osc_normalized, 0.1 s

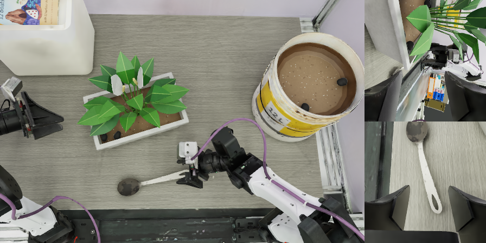R 167 -36 83, -5 89 -46, 99 -1 -12, 60. L 288 303 184, 41 -86 -31, 7 -31 95, 60. Camera 3 0 1054, 31 -4 -95, -1 -100 4

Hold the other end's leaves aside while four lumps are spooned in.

[0.017, -0.014, 0.032, 0.001, -0.009, -0.026, -0.35, 0.000, 0.000, 0.000, 0.000, 0.000, 0.000, -0.34]
